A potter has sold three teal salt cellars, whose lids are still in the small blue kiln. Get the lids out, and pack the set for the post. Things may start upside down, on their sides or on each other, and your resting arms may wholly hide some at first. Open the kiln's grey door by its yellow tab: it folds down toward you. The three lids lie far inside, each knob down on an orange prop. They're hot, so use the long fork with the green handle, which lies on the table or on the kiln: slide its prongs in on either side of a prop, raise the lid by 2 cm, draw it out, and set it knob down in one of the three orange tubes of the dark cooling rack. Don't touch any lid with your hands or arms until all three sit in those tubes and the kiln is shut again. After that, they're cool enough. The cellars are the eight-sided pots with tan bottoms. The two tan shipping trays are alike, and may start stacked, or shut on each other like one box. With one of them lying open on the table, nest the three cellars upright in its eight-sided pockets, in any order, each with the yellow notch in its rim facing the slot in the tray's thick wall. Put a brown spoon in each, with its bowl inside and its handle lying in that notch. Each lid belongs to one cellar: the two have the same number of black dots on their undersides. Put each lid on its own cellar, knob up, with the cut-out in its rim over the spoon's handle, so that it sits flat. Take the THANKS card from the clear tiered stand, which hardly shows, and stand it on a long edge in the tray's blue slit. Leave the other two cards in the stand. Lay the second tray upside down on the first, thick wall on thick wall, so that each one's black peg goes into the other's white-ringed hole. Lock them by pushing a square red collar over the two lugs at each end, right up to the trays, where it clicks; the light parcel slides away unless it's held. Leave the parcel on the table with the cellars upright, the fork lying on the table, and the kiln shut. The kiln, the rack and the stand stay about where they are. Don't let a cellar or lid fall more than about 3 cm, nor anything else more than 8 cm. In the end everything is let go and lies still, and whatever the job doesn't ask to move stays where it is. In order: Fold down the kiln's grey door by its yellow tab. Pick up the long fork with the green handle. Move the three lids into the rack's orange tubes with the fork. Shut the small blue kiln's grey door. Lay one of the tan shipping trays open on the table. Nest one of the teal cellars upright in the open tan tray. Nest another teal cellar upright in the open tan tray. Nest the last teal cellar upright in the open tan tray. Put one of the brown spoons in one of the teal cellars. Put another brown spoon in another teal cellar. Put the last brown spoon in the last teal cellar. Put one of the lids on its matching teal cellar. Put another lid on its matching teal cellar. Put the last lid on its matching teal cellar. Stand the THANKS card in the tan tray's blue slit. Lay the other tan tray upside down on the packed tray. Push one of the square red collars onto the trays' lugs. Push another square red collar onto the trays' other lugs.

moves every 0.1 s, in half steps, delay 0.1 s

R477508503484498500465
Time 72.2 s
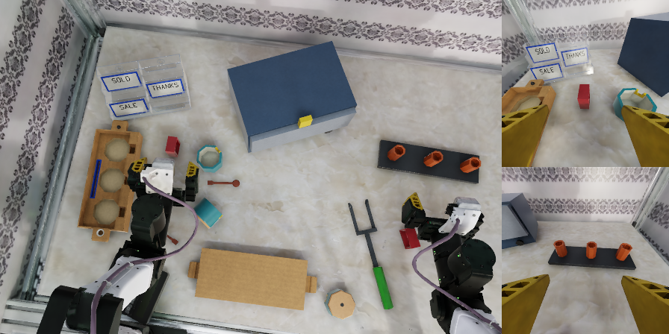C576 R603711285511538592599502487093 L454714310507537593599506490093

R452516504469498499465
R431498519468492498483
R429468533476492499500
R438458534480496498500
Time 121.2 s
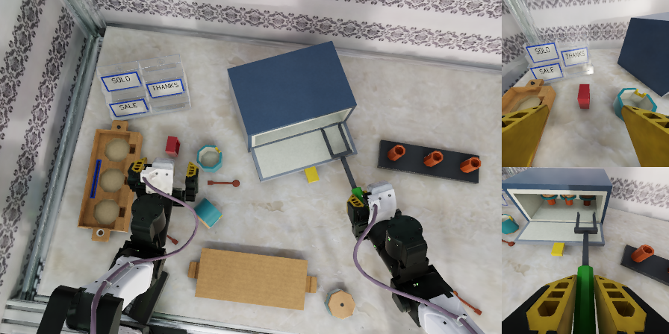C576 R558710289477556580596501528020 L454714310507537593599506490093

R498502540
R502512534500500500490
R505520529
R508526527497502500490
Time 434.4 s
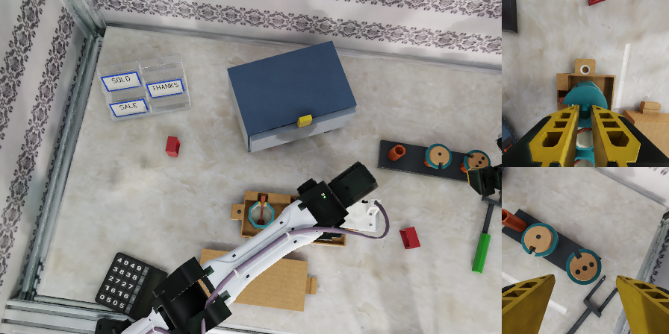C576 R633712303486585550595497532079 L544714274527596498492500400013

L500522500
L503518500
L504514502498500501490
L504518502
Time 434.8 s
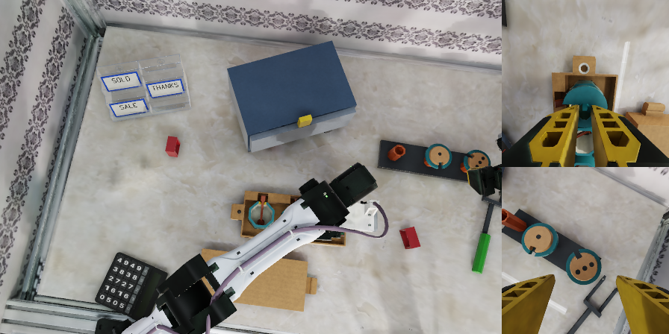C576 R633712303486585550595497532079 L544717274526597497492499400013

L503522500497500502490
L503518500
L503512500
L504508502
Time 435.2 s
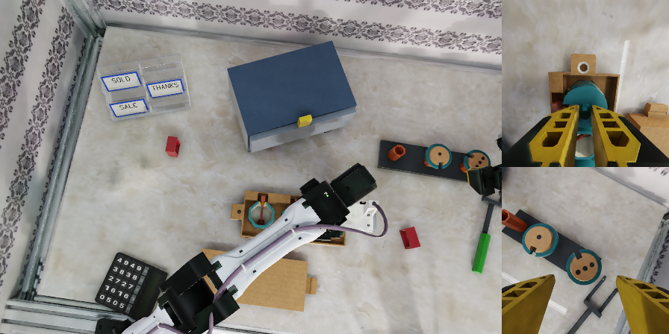C576 R633712303486585550595497532079 L544719274525597496492498400013

L504506502
L504506502
L504506502
L504506502
L503504500
hold
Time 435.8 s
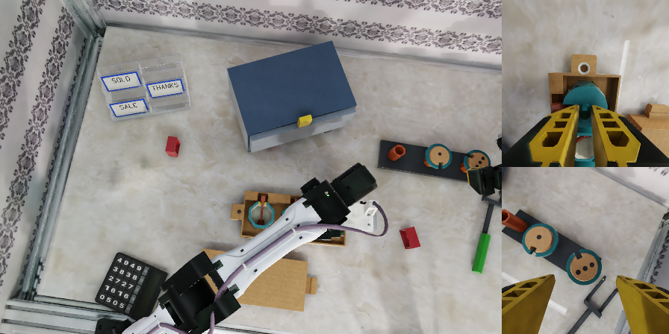C576 R633712303486585550595497532079 L544719274524597496492498400013

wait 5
L500502500498500501515
L500502500498500501515
L499502498498500501512
hold
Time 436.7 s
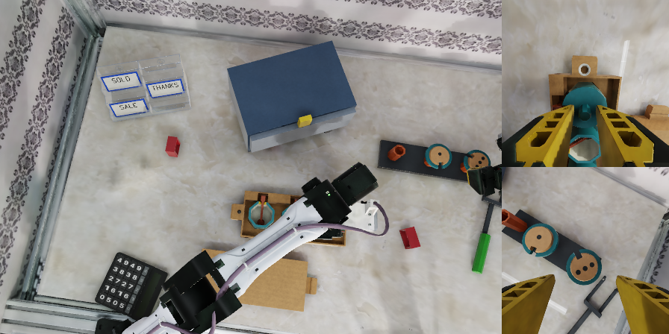C576 R633712303486585550595497532079 L545719274524597496492498400027

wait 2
R498516507497510502500 L499492498502500499500
R497532515494520505500 L500482500502500496500
R495544519491518505500 L500468500505498493500
R496550521491512502500 L500454500505500491500
R504538518494508499500 L499442498507500489500
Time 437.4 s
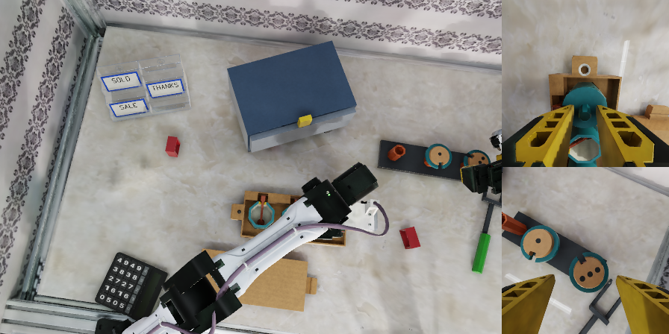C576 R630717304483587547596503529079 L545719274524597496492498400027

R511520517498508497500 L500434500509500488500
R514508517501506494500 L500426500509498485500
R514506514501506494500 L500422500509498485500
R510508510501506494500 L499426498509500485500
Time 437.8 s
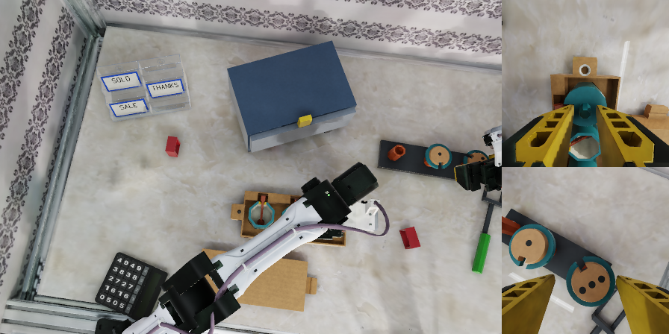C576 R630719306483587546596503529079 L545717275526596497492499400027

R511510507499506496500 L497430500509500488500
R511508507499506496500 L496434498509498488500
R511508507499506496500 L496434498509498488500
R511506507501506494500 L496432498509498488500
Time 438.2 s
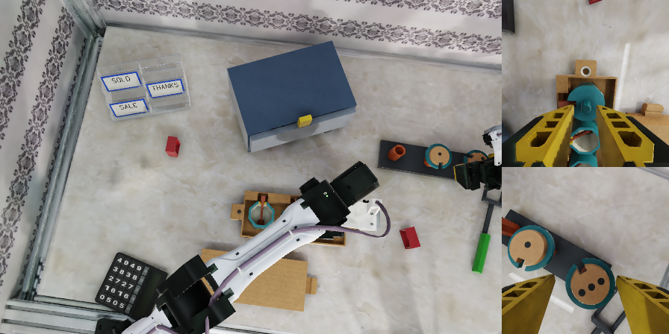C576 R630720306483587546596504529079 L545714275528596498492501400027

R511506504501506494500 L496436498507500489500
R509506505500506497500 L496444498507500489500
R507506502 L496448498505498491500
R503506500 L496448498505500491500
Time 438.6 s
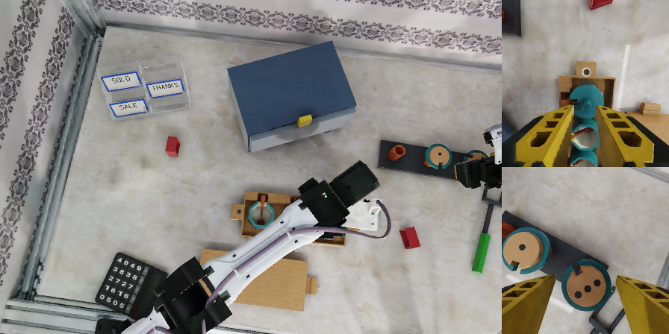C576 R631720307485587546596502527079 L545713275529596499492501400027

R502504499 L495448497505498491500
L495448497505498491500
L495454497505500491500
L496468498503500495500
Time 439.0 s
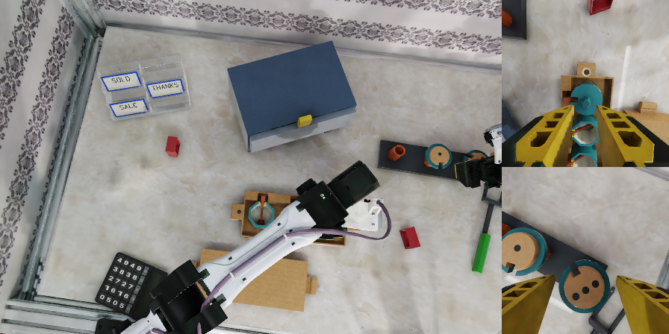C576 R632720307486588546597502526079 L545708275532595501492504400027

L497490500
L500506500
L500508500
L500508500
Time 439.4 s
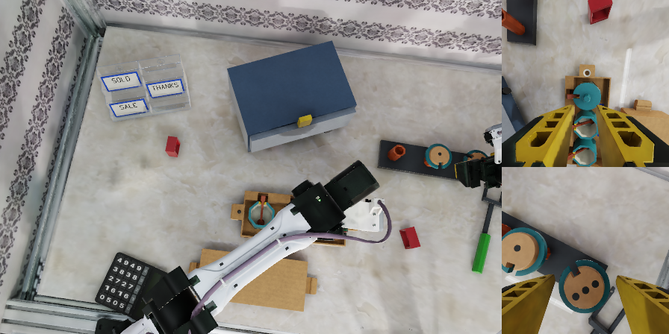C576 R632720307486587546597502526079 L545705274533594502492505400027

L500508500
L501508502
L501508502
L501508502
L501508502
L501506502
L501506502
R499502498500498500460 L501506502
R499502498500498500460 L501506502
